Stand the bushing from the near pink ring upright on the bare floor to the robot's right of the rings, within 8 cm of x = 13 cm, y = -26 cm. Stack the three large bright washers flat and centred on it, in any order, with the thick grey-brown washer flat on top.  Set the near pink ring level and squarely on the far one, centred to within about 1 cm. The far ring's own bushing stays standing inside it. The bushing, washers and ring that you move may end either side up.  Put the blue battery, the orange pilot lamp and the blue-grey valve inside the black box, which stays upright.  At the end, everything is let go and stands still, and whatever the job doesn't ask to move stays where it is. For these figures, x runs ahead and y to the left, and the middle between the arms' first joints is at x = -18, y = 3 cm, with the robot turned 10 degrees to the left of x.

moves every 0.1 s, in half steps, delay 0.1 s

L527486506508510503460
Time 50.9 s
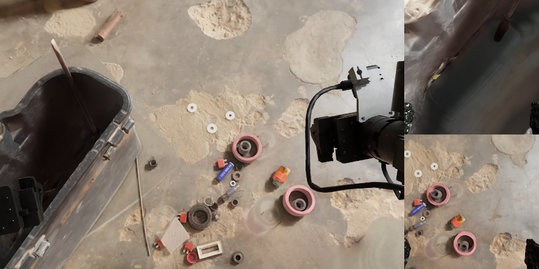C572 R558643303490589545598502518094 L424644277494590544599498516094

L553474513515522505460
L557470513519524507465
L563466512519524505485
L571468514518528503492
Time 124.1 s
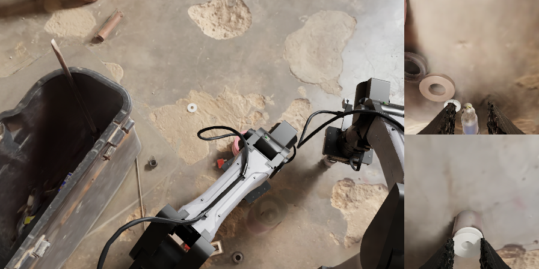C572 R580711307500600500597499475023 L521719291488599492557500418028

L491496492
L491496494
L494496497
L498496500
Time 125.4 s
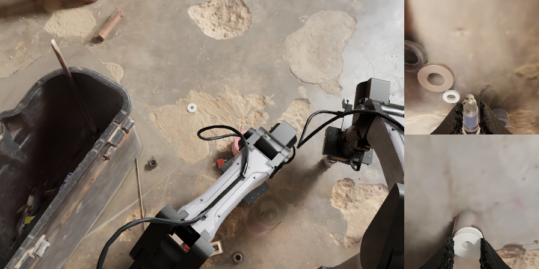C572 R580711307500600500597499475023 L520718290486599490557500418013

L502504500500500500494
L502502500500500498494
L500502500500500498494
R500502500 L496474499503498496490
R500504498 L492444497507500493490
R500504498 L488430496509500491490
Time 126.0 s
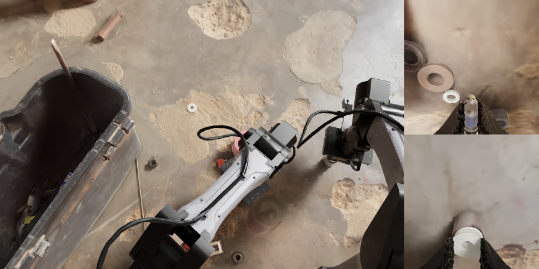C572 R579711307500600500597499475023 L520718290486599490557500418013

L483402495512500488490
L482380501519500483490
L481388503517500484490
L473390502517500484490
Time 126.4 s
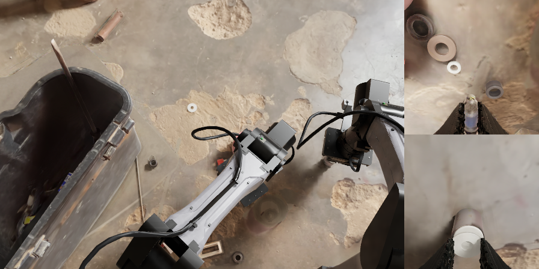C572 R579711307500600499597499475023 L518708288490599494556501417013

L468396499516500486490
L464408494514500490490
R501500504504498501517 L462400494516500488490
R501500504504498501517 L459396493518500487490
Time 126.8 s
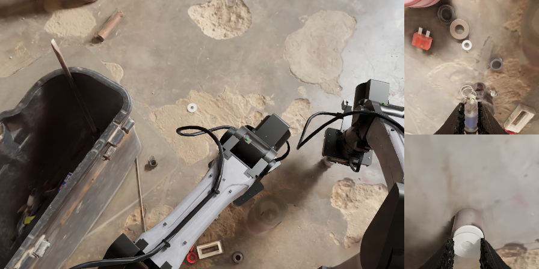C572 R579711306500600499597499475025 L515696289496600501556503417013

R503500505504498501512 L457406491516500488490
R500472510 L451396492520500487490
R496446510504496499500 L444388493522502487490
R479438519504490499500 L440388492522502487490
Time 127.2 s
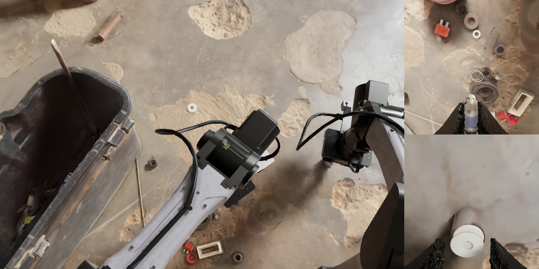C572 R579711306500600498597499475039 L509682288503600509556506418013

R461432526504482499500 L438388494524500488490
R456442523504482499500 L447408491522500489490
R438452520502476500500 L449420490520500491490
R428456521502474500500 L451426492519500493490
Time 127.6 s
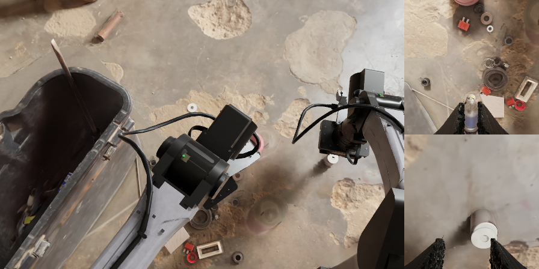C572 R575706310501600501598500481039 L502670289508598518557510419013

R416454529504470501500 L448422494522498491490
R411460534504468501500 L444418495524496492490
R414468533504470501500 L442414495526496490490
R416478529500472500500 L442416495526496490490
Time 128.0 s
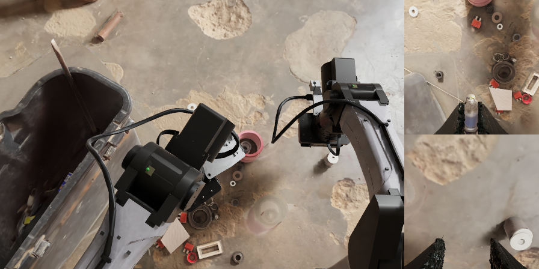C572 R561700316500600506600500499039 L494659288511596527559515420013

R417490527498472500500 L439420498526494492490
R414496529496474499500 L439422500528494492490
R415498527498474500500 L439422500528494492490
R414496529498476500500 L437420502530492493490
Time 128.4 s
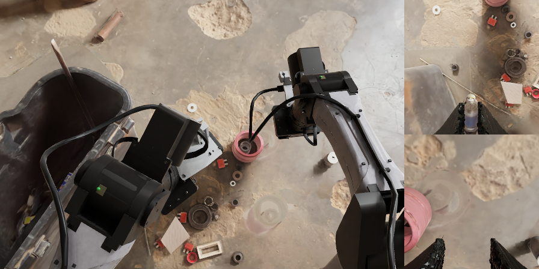C572 R549699321499600507599500512039 L487652289512593534561520424013

R414498529500476500500 L437418504529490495490
R416500531500478500500 L436420506529490495490
R414504531500478500500 L434420508529488495490
R414504531500478500500 L430420509531486497490
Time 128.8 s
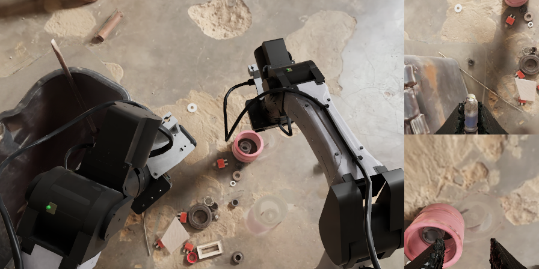C572 R535699326498600509597500525039 L477645290510590541566525429013

R414506531500480500500 L432420507531486497490
R414508529498480500500 L430424509529486499490
R414512529498482500500 L427428511526484500490
R415514527498482500500 L425432510526484502490
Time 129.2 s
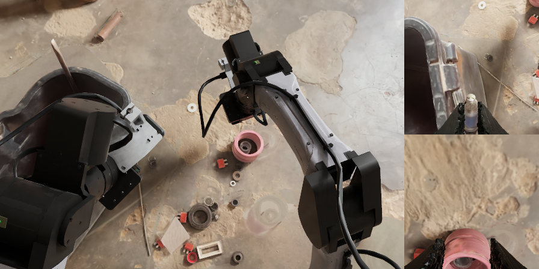C572 R522699333496599512594500535039 L466640293506587548571530436013

R415520525498484500500 L425440510524482502490
R415522525498484500500 L423446512522482504490
R419526523498484500500 L425448514522482504490
R426532520498486498500 L422454518519480505490
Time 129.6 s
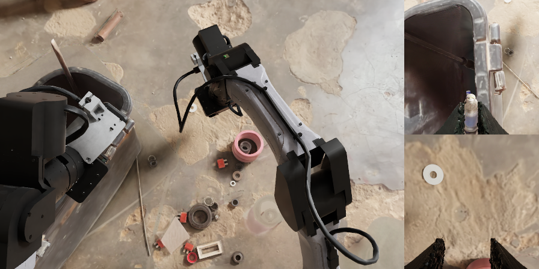C572 R508702338494599514590500543039 L453636295499585552577534445013

R432538519496488497500 L417466523517480507490
R447534512496490497500 L434472522515484505490
R460540508496494497500 L435484526509484506490
R473540502494494497500 L439486529509486506490
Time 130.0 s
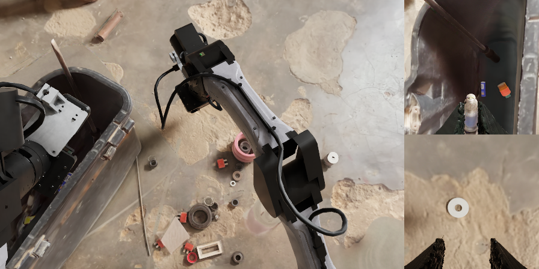C572 R498707343493599514588500548039 L440635297491585552581536455013

R477536504 L447486528509488506490
R481534505 L454492521507490505490
R484530501 L464490521508492503490
R484528501 L467490519508492503490
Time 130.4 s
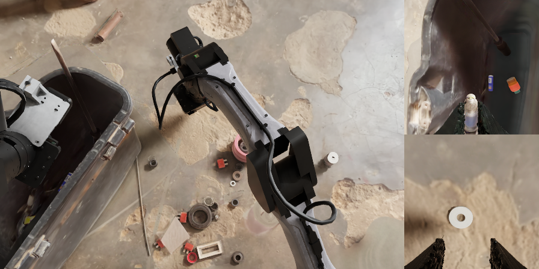C572 R497711343494599512587500549039 L433638299487587547583536458013

R482526501 L469488517508492503490
R484530501 L479482515510496504490
R484536501 L486474512514498502490
R483538503 L492472509514498502490
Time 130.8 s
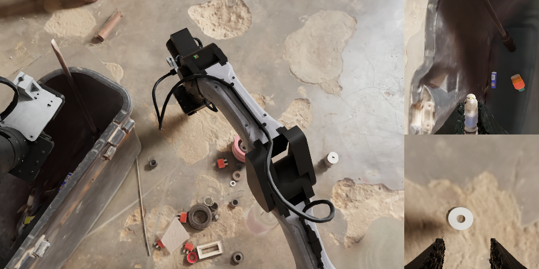C572 R497712343494599512587500549039 L430641300485588545584535459013

R484538501 L492472509514498502490
R484540499 L494472509514498502490
R484540499 L494472509514498502490
R486540498 L495472507514498502490
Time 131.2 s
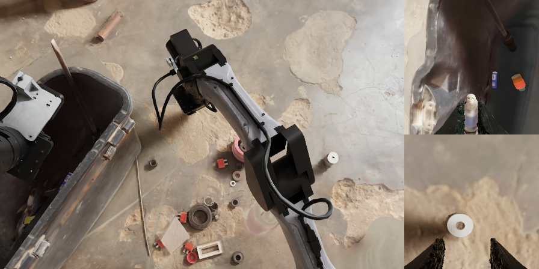C572 R497714344493599512587500549039 L430640300485588545584535459013

R487538496 L495476507512498502490
R487534496 L497478506512498502490
R487530496 L497482504510498502490
R487528496 L500486502508500501490
